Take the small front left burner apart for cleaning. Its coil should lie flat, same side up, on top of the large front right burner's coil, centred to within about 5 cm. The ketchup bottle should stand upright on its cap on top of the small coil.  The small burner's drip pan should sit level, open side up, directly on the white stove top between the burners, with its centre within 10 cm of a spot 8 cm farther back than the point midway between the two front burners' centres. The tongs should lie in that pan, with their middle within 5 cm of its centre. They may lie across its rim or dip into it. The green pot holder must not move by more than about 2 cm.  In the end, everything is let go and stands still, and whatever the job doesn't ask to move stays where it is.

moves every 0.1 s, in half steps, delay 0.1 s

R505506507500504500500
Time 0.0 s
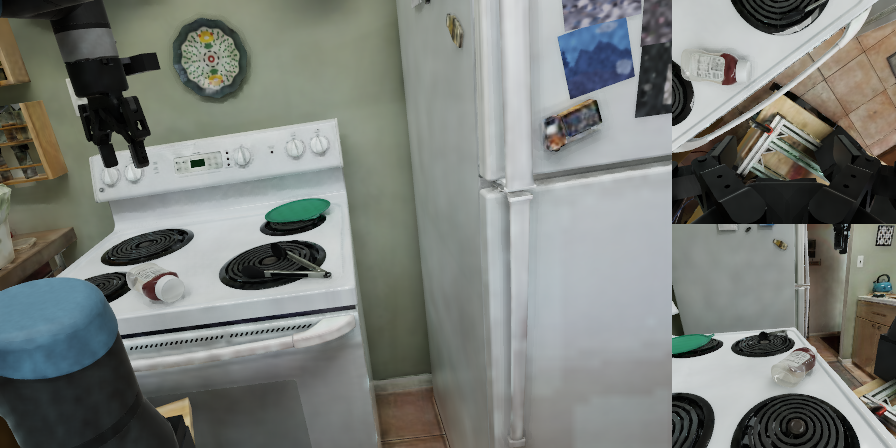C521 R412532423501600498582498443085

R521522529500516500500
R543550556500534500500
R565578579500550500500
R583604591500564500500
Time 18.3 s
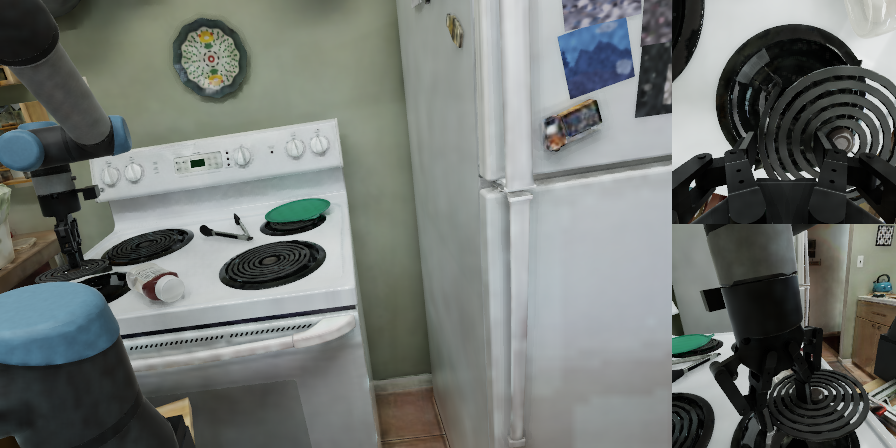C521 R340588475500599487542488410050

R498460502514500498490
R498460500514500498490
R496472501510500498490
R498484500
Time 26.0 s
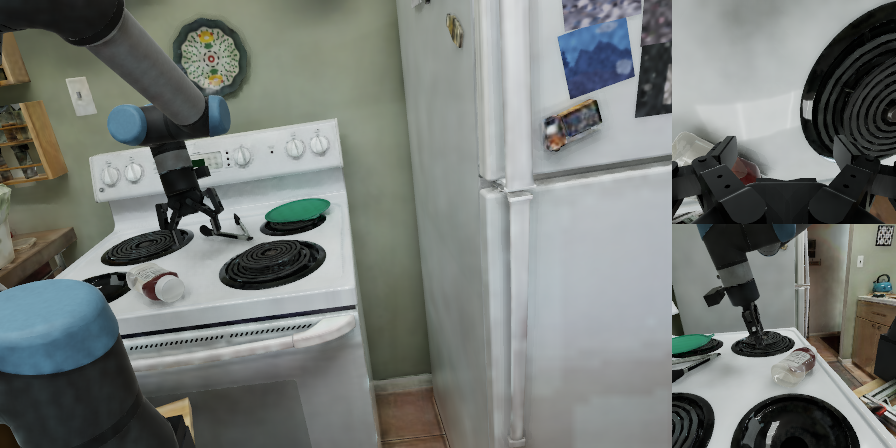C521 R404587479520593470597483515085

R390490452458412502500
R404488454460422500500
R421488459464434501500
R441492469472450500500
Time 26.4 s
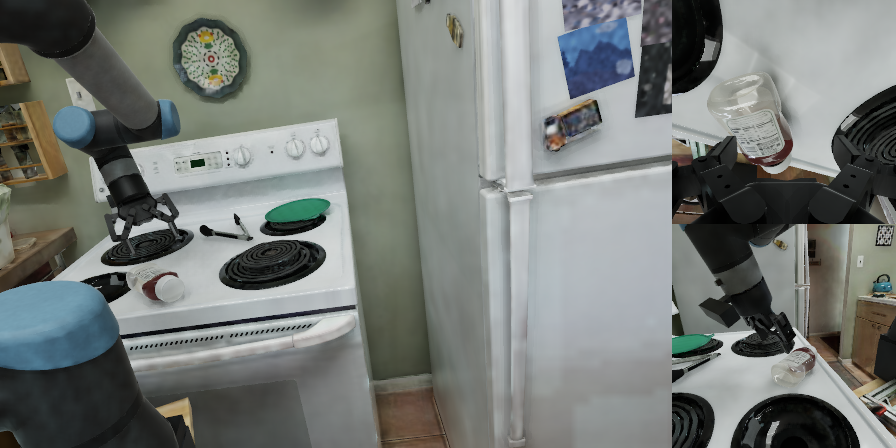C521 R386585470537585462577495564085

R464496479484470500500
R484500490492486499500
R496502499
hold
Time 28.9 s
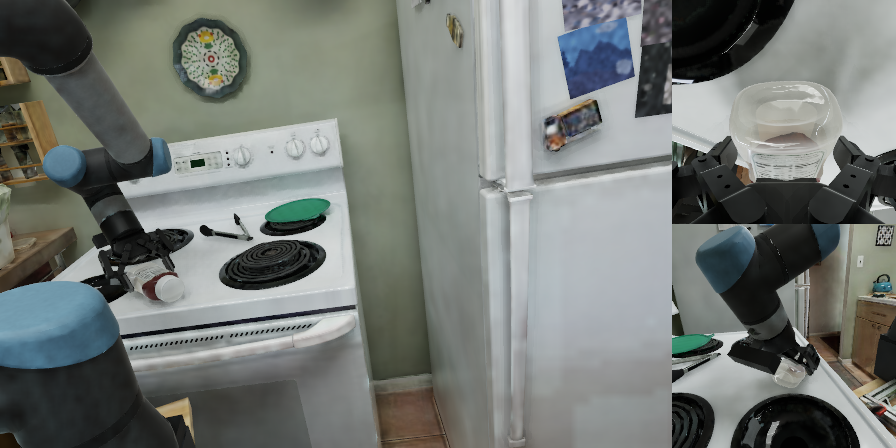C521 R387601461542582461568500574084

R500500500500500500460
R500500500500500502460
R500500500500500502460
R500500500500500500460
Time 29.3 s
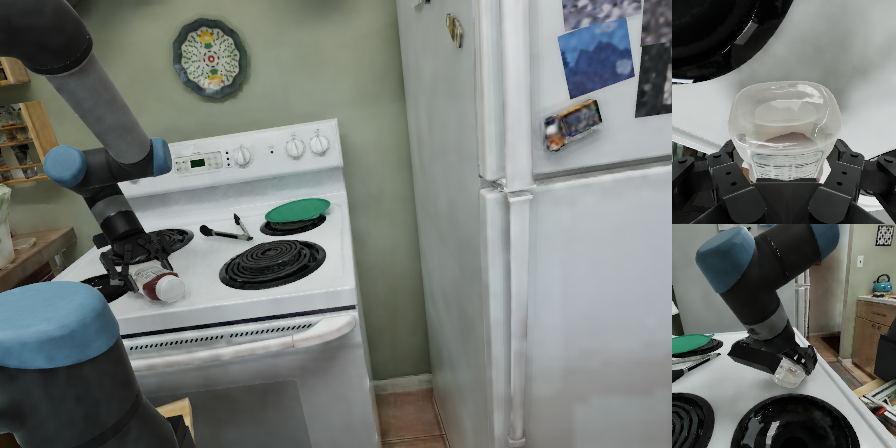C521 R387601462542582461568500574068

R498488500506504501490
R498476500513506504490
R498466500517508505490
R498466502517508505490
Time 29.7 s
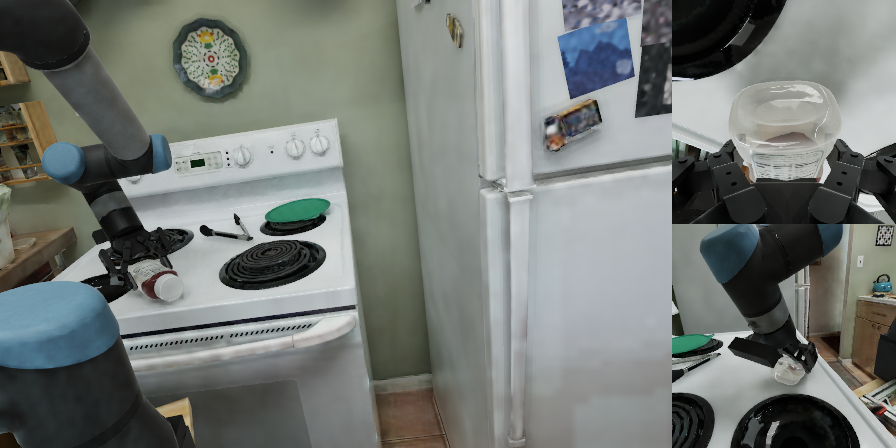C521 R387598462539585465570498572068

R498466502515508504490
R500466502521512507490
R500464502528514510490
R500470502526514508490
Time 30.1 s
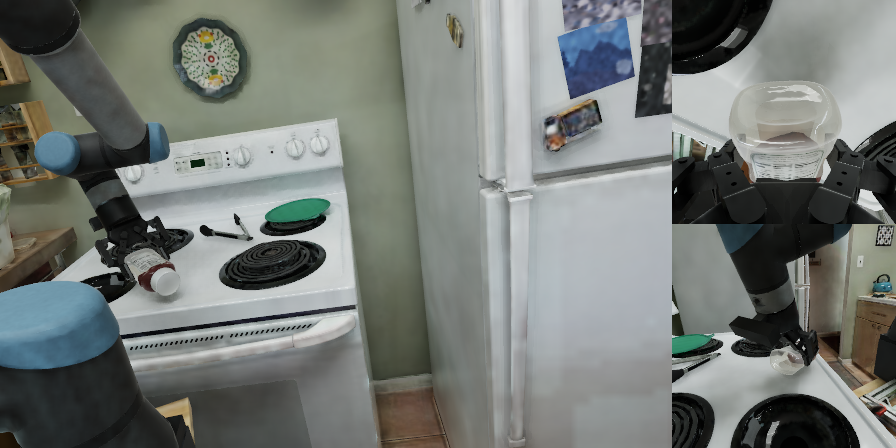C521 R387593462534590473575492566068

R498470502526514508490
R501470504530516510490
R500474502526512508490
R503472504528512508490
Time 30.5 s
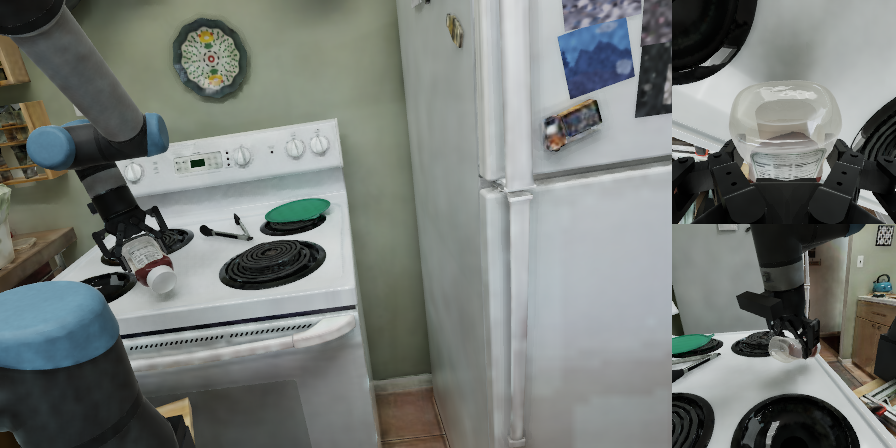C521 R387588462528595485580486559068

R503470504530514510490
R502474502526514508490
R501474504526514508490
R503472504530516510490
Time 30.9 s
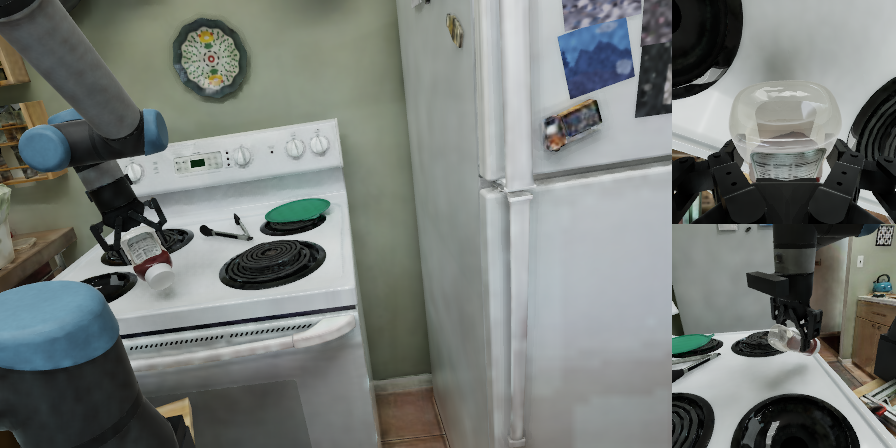C521 R388584463523597498585481550068

R503474504526512508490
R503474504526512508490
R503474506528514510490
R507466505539520514490
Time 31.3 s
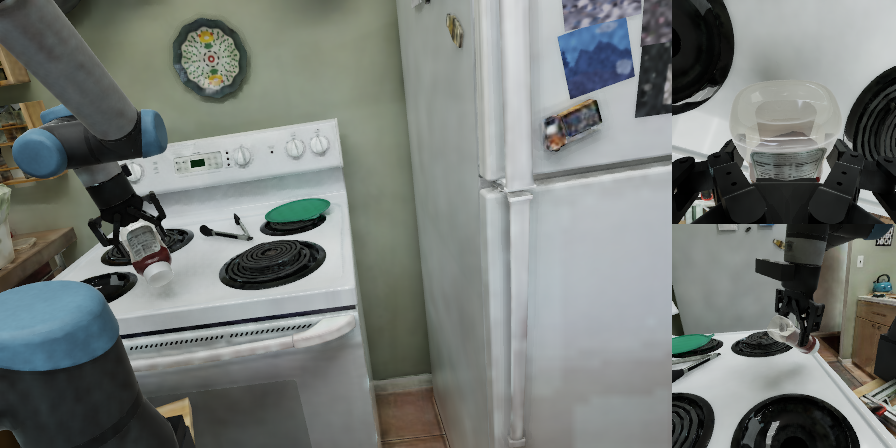C521 R389580463517597515590478537068

R507468507539520514490
R509468505540520512490
R509470505538520512490
R509472505538520512490
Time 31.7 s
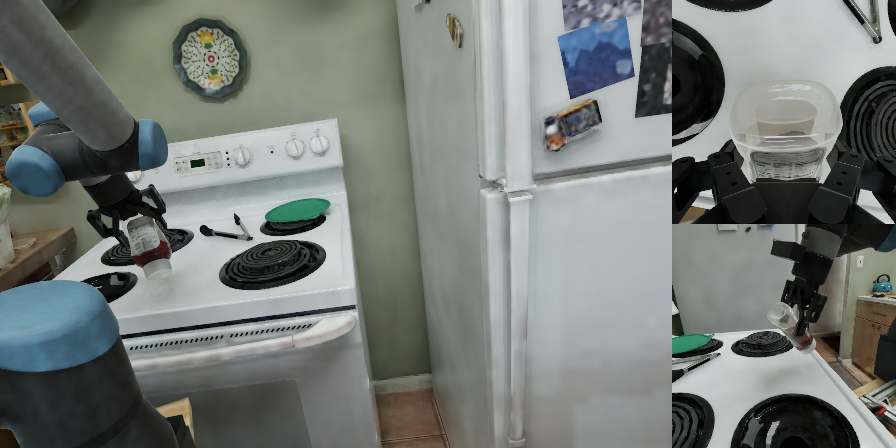C521 R390575464513593534595478523068

R509474507539518514490
R509478505540518512490
R511478504538518512490
R511482504538520512490
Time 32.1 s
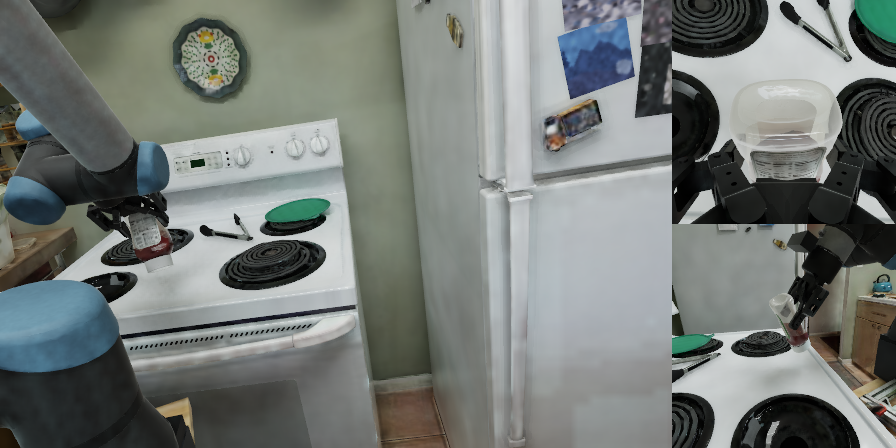C521 R392571465512581557598483504068

R511484506539520514490
R509490505530516512490
R507492503519510507490
R506496501513508504490
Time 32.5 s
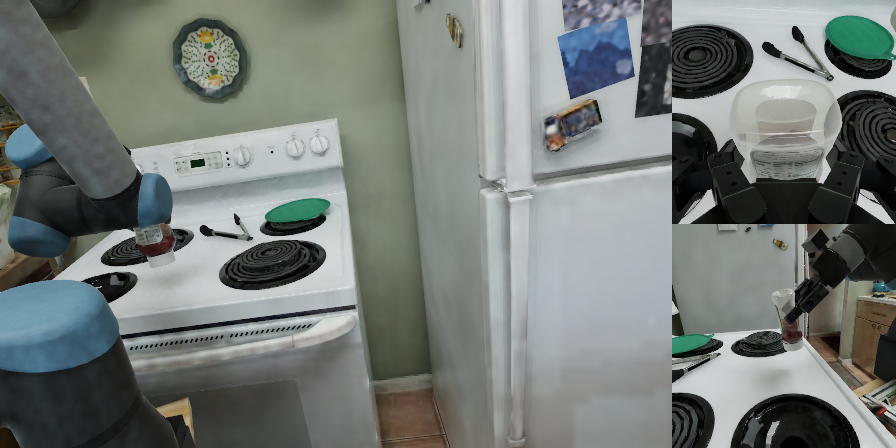C521 R394569466513570570599490492068

R504496501515508504490
R504498501515508506490
R502498502511504504490
R502498502511506504490
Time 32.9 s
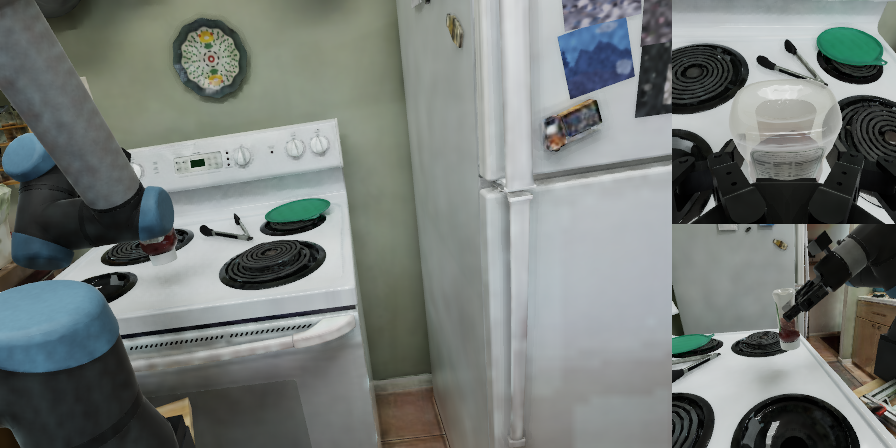C521 R395568466514564575599493487068

R502498502513506504490
R504498501515508506490
R504498501515508506490
R504498501515508506490
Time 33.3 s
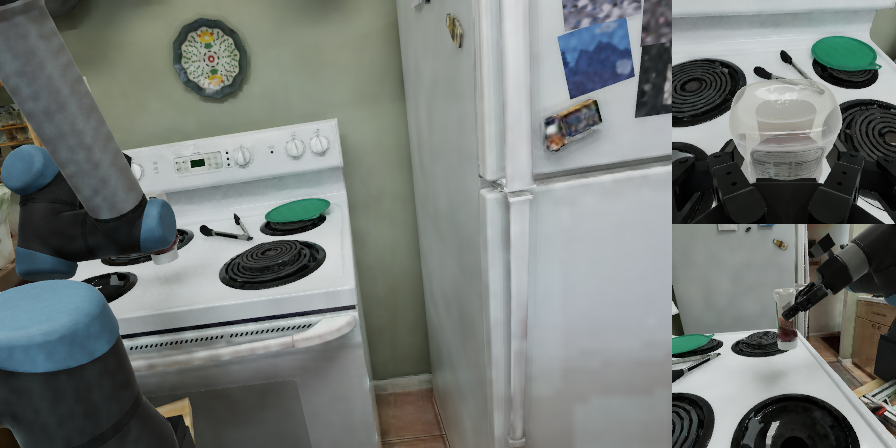C521 R396567467516558580598498482068

R502498502511504504490
R500500500
hold
hold
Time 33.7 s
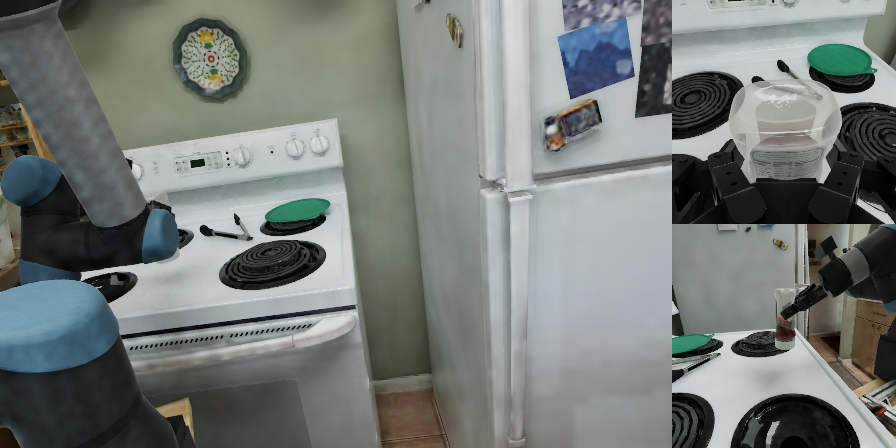C521 R396567467517554582598500480068

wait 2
R524504511498510500490
R586512535496538503490
R669522559494570503490
R730526564496594503490
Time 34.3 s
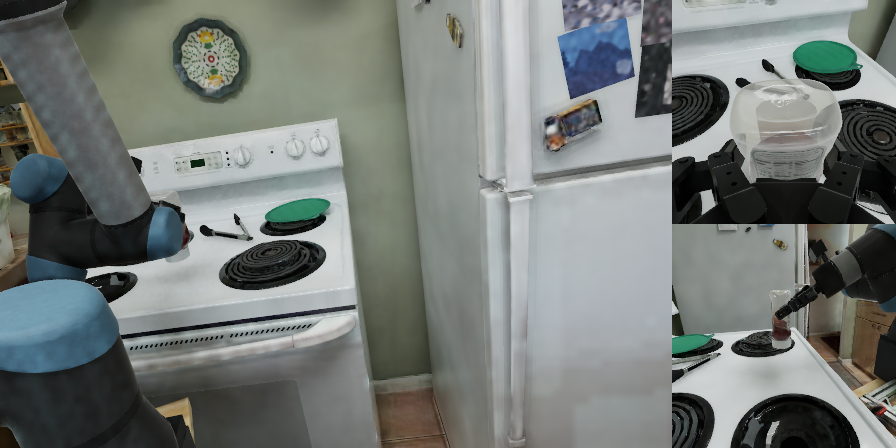C521 R410570472532556576592501461068

R748522549500600498490
R721512527503588495490
R649504510503560495490
R569500502502528498490
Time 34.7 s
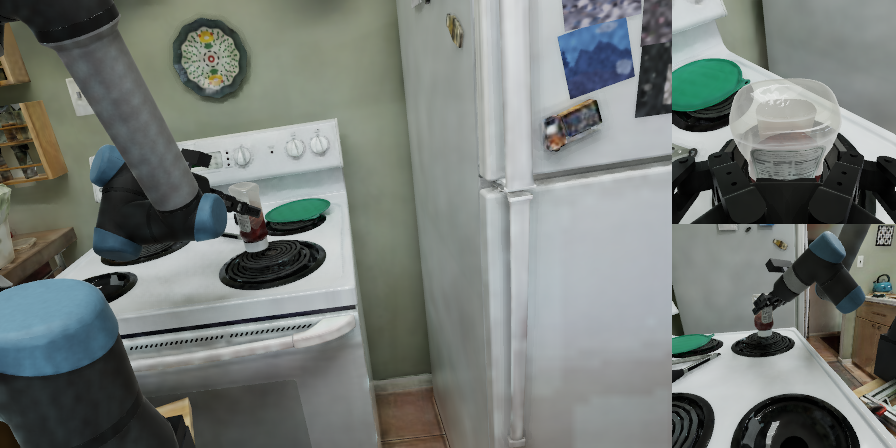C521 R450573478568555548558500418068

R516500502502508498490
R502498502
hold
hold
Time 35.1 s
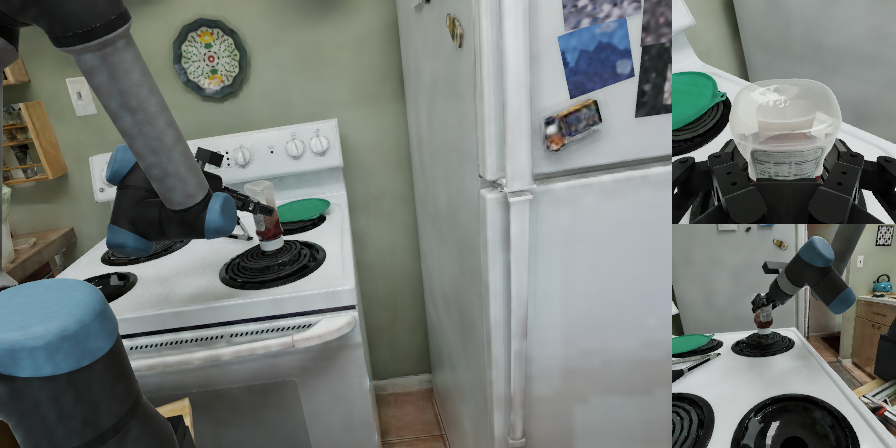C521 R452573478570554546555500416068

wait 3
R500506502
R500520500
R500526500
R500518500
R500506500
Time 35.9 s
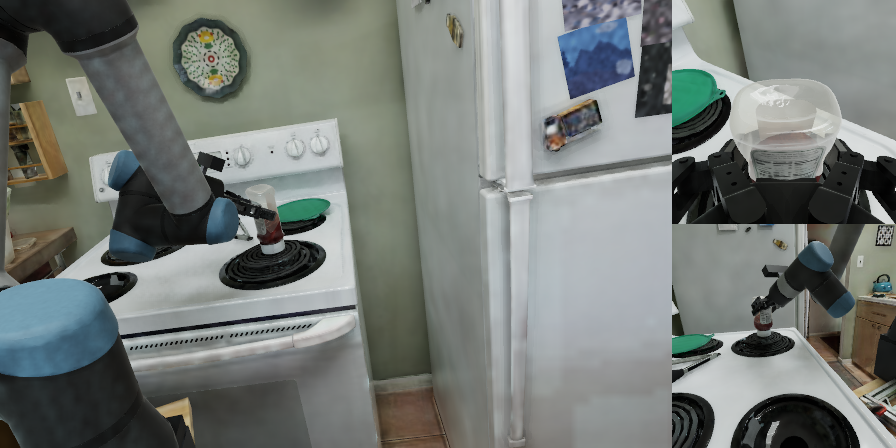C521 R452576478570554546555500416068

hold
hold
hold
R500500500500500500517
R500500500500500500517
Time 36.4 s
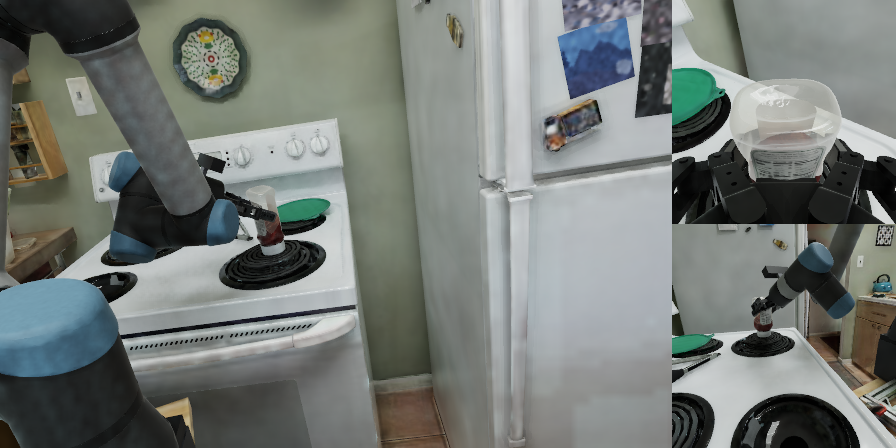C521 R452576478570554546555500416068

R500500500500500500517
R500500500500500500513
R491494493
R482488489
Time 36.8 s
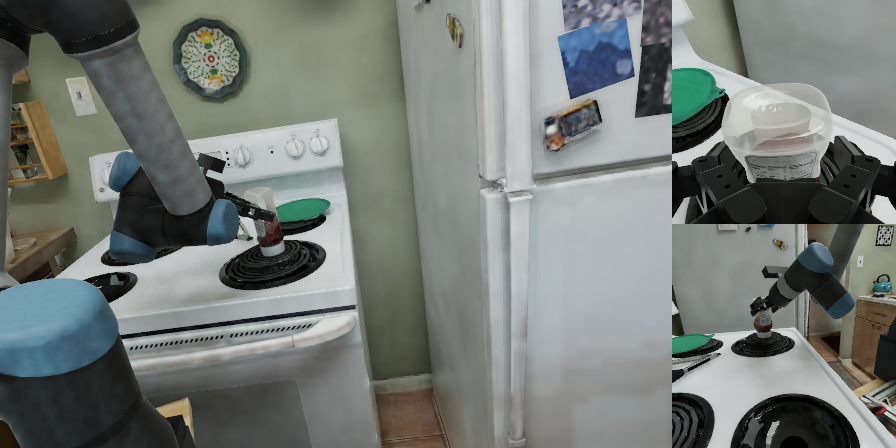C521 R452576478570554546555500416085

R475482484
R477482483
R479484485
R479486485
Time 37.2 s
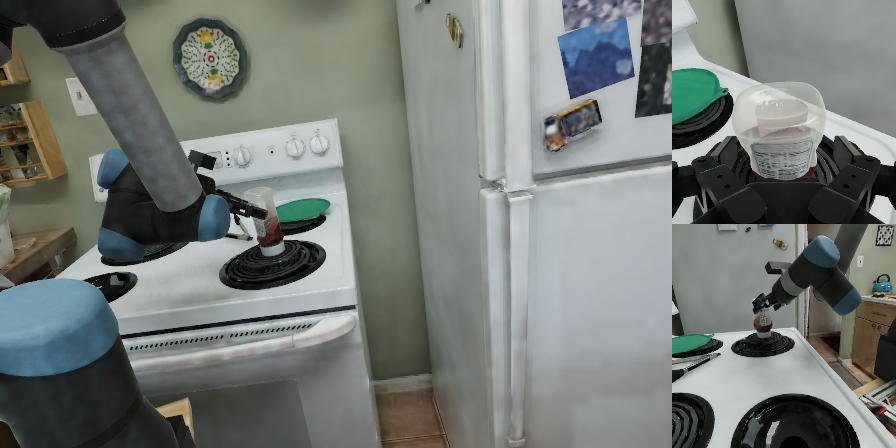C521 R448572476571554546555500416085

R478484485
R475482482
R475482482
R479486483
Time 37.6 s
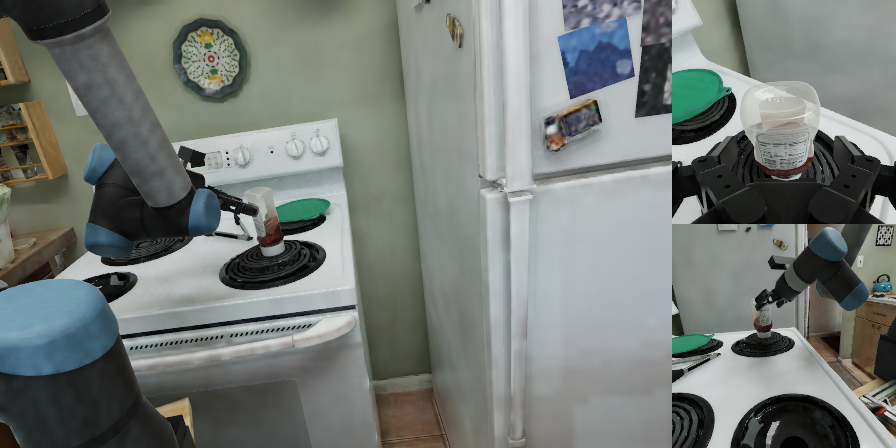C521 R444570473571554546555500416085

R488492490
R495498495
hold
hold
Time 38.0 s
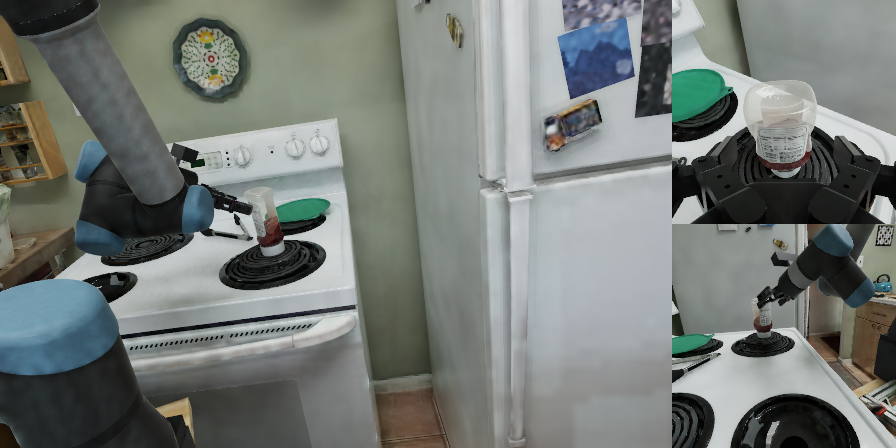C521 R442568472570554546555500416085

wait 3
R496502503498498502500
R487508510497498505500
R473520520493496509500
R458530529492494513500
R445540535489492518500
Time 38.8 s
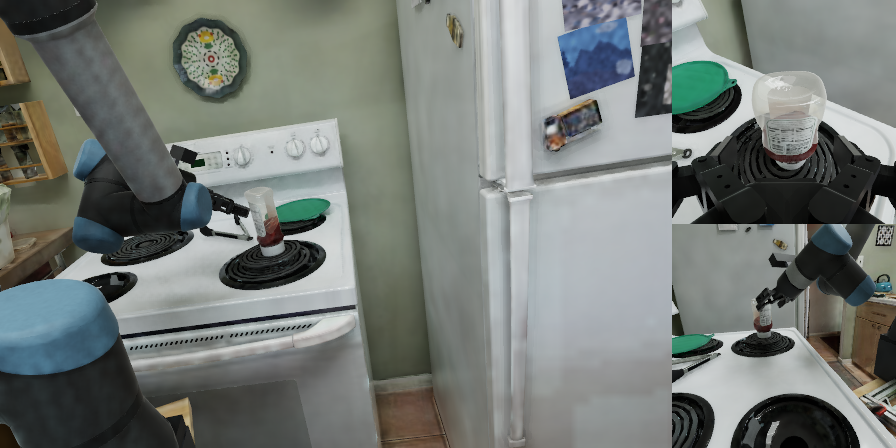C521 R438571474567559545557500418085

R431548539485492521500
R417556539481492523500
R404560535480492527500
R395562526476494530500
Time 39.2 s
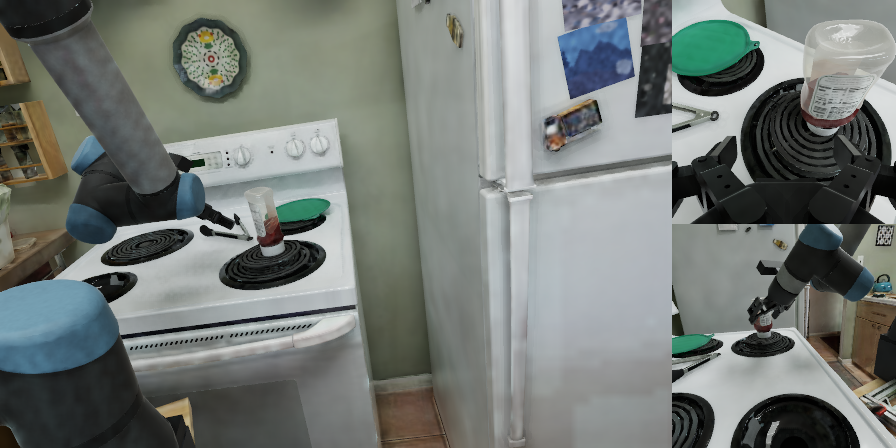C521 R424581481555573541561499421085

R387560517474496528500
R381558504470500529500
R377554492468502527500
R375548479466504527500
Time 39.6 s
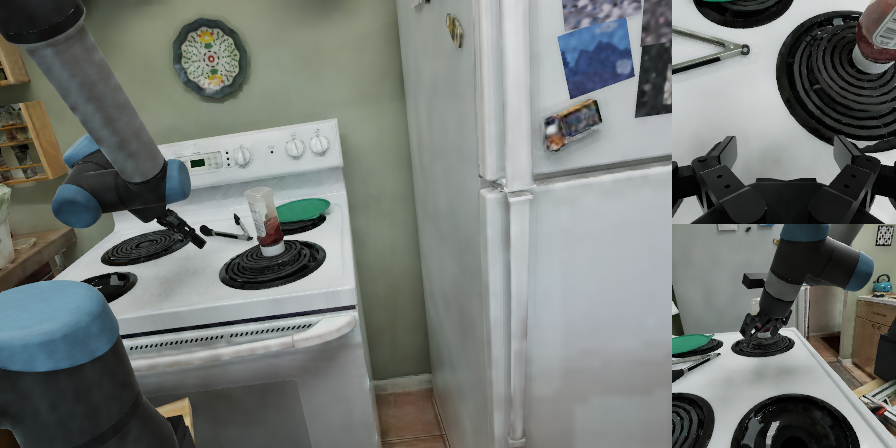C521 R403591481540588527562496421085

R376540468465504524500
R382530455465508522500
R387520448464510518500
R394512441464512516500
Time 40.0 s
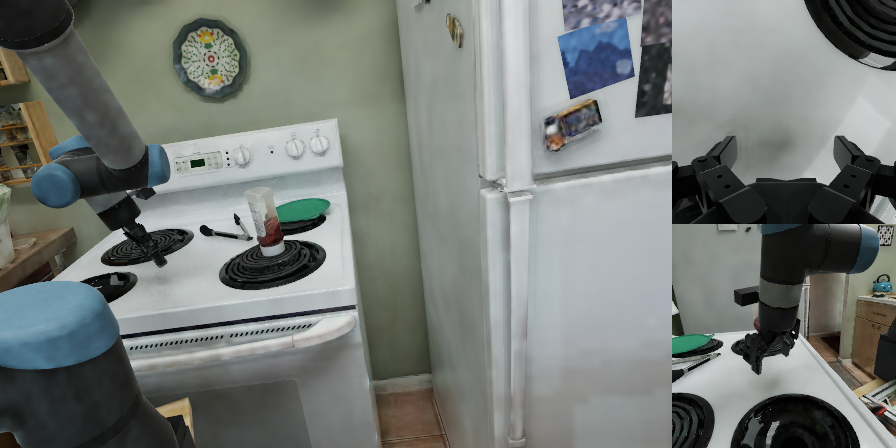C521 R381597474528596504559486421085

R404504440466510513500
R414498438469512509500
R424494443473510506500
R435492447476510504500
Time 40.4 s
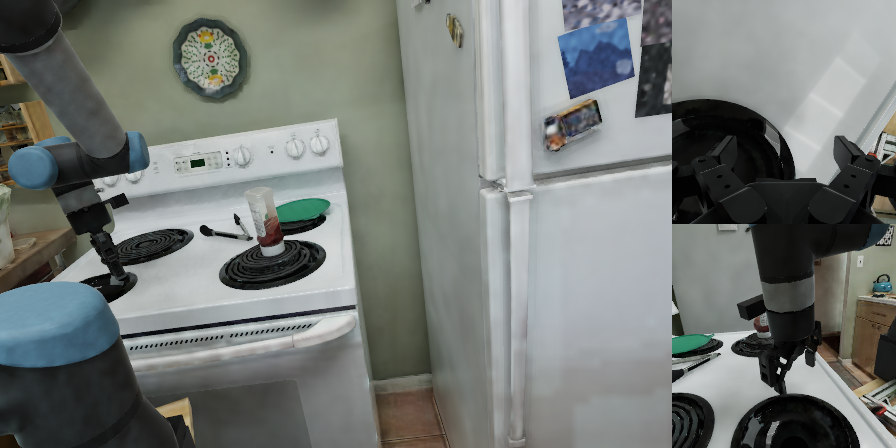C521 R365596462521596483555473421085

R451490457480508503500
R463492467484508502500
R477496483490504502500
R489500494
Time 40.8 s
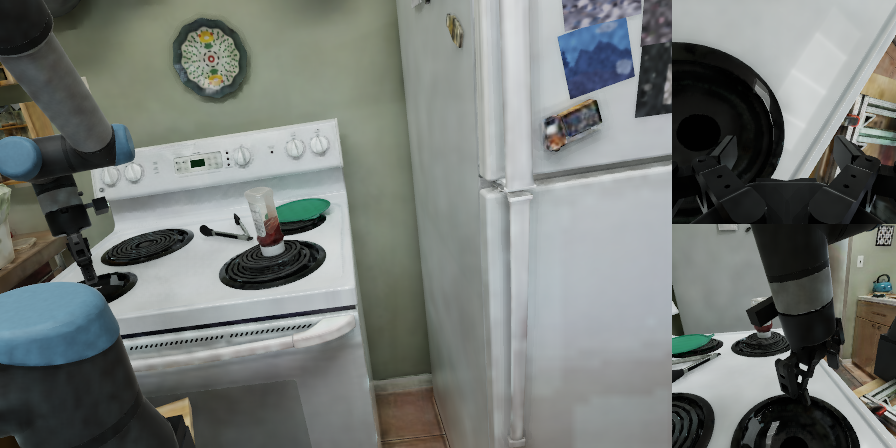C521 R357595455519594472552466422085

R496502501
hold
hold
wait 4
R500512502500500500460
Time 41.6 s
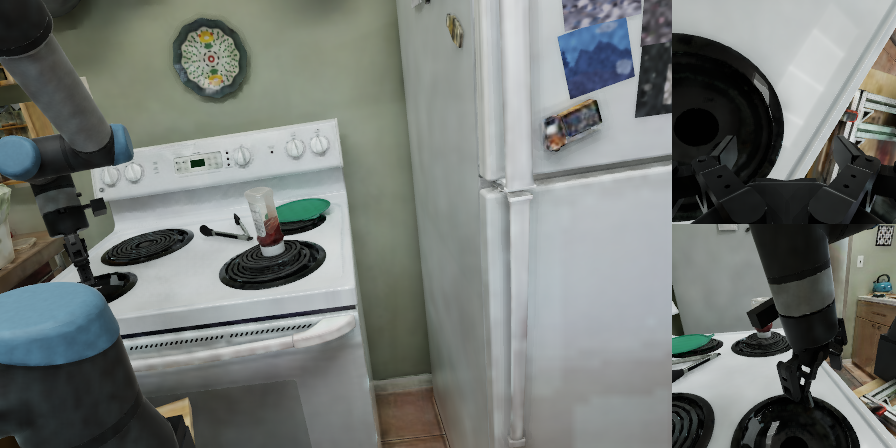C521 R357595455519594471552465422085

R500524500500500500460
R500532500500500500460
R502534498500500500460
R501530496500500500475
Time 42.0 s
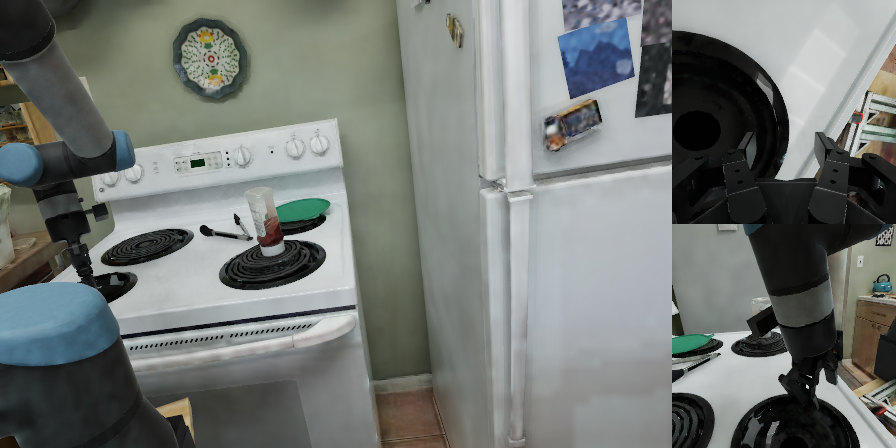C521 R357599455519594472552466422048

R503526493500500500483
R505524493500500500494
R506516489
R510510484
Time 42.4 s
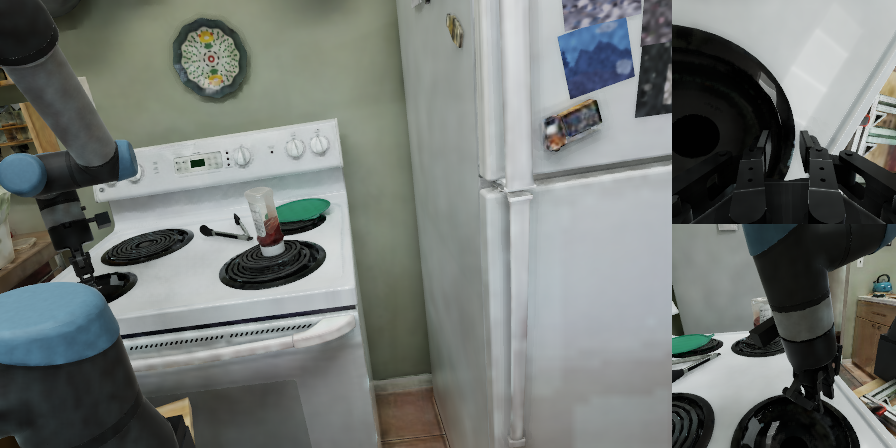C521 R357603455519594472552466422027

R510502484
R510500488
R509496491513500508500
R509496493527500516500
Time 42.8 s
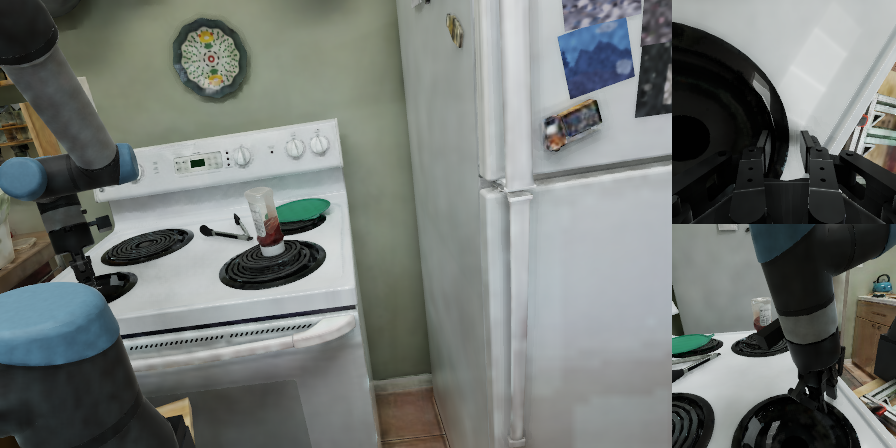C521 R358604453518595473552468421028

R507494493536500523500
R507494491534500523500
R507494491534500525500
R509496491536500525500
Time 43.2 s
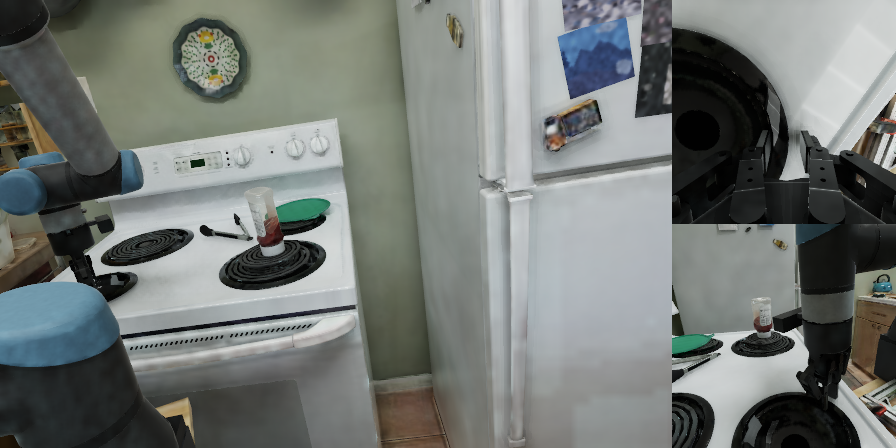C521 R359603452503600496555495417028

R507498491522500515500
R505500493509500505500
R500500500498500498489
R499500504498500500489
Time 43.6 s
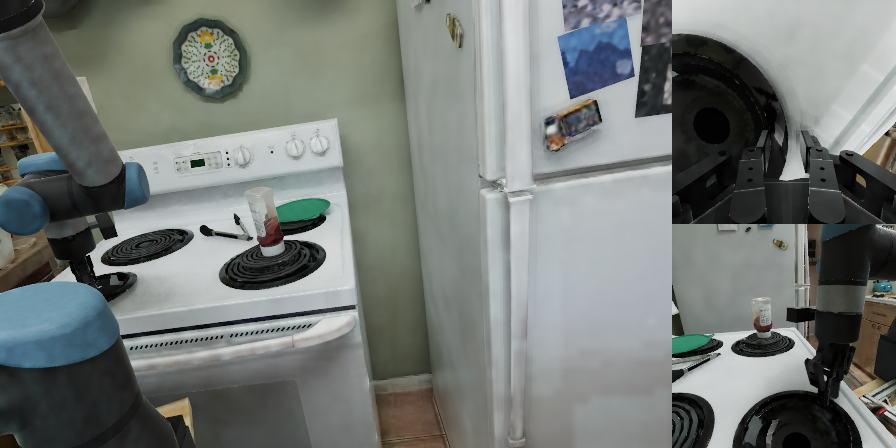C521 R359602452496600506555508417027

R499500504498500500473
R502502498498500498483
R503502495500500498484
R503502495500500498484
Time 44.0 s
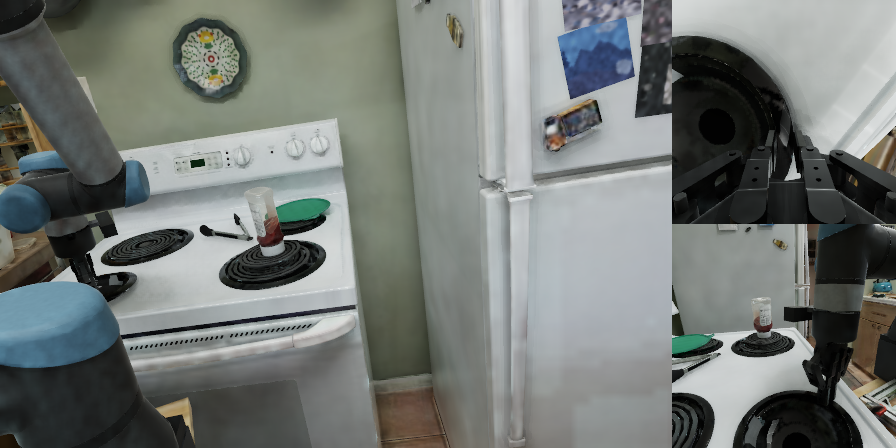C521 R359602453496600506555507417016

R501504496
R501504496
R501490496
R500478498
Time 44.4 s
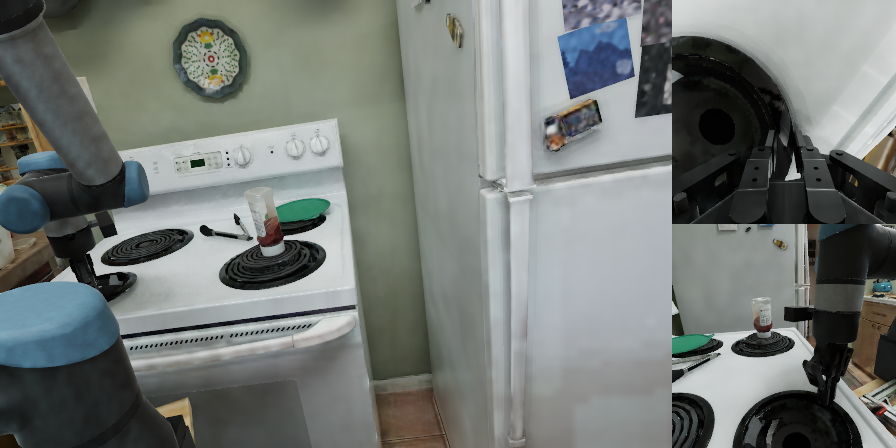C521 R359602453496600506555507417016

R500470500
R498470502
R500468502505500503490
R500464502509500505490
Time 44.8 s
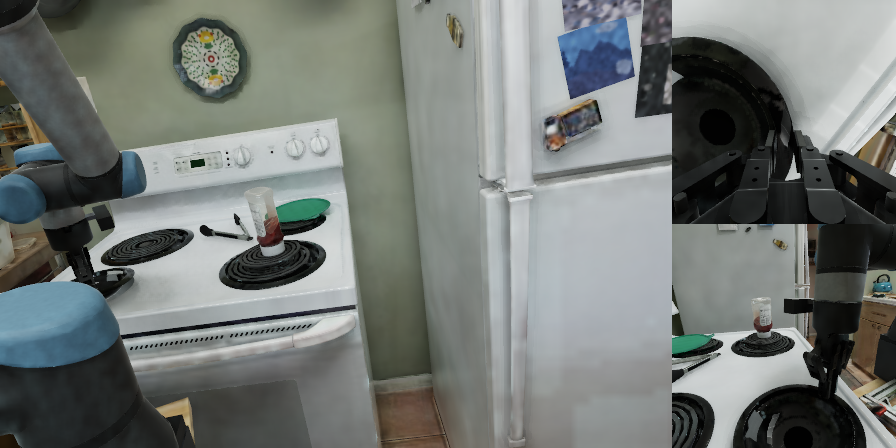C521 R358597452496600506555507417016

R500462502511500506490
R500462502511500506490
R500476502507500505490
R502488502
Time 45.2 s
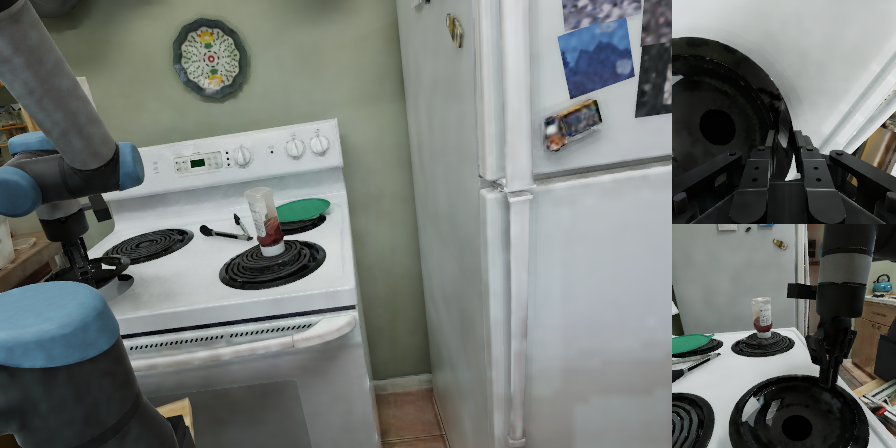C521 R358592453493599511555513417016

R502496500
R502496502
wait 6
R522500515500504500490
R584502550500516500490
